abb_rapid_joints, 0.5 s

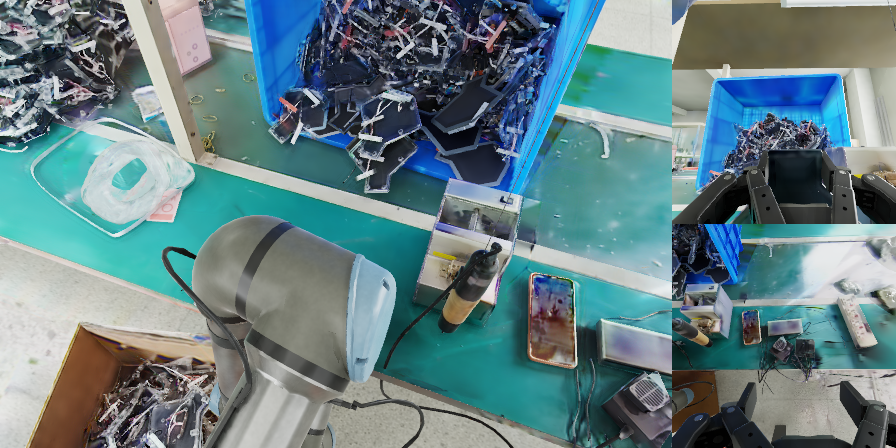R joints -72 -54 -111 -78 83 15, 373 -363 420, 49 0 -87, 1 -100 0, 88. L joints -98 -160 -120 125 100 4, 506 139 128, 90 2 44, 2 -100 0, 56. Camera 157 10 768, 55 22 -80, 36 -93 -1
T_ROB_R: MoveAbsJ [-72.4,-53.7,-111.3,-78.1,82.8,14.7], vmax, fine, tool0;
T_ROB_R: g_MoveTo 87.6;
T_ROB_L: MoveAbsJ [-98.3,-160.4,-120.3,125.5,99.5,3.8], vmax, fine, tool0;
T_ROB_L: g_MoveTo 56.3;

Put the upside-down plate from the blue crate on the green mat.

T_ROB_L: MoveAbsJ [-99.8,-160.5,-127.5,126.5,101.1,3.1], vmax, fine, tool0;
T_ROB_L: g_MoveTo 35.3;
